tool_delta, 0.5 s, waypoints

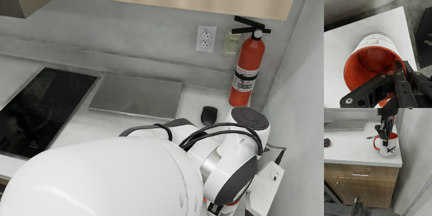R 152 679 313, 0 100 -1, -55 -1 -83, 5. Camera 764, 0 70 71, 100 0 0

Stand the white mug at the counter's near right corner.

R500499506501500499496
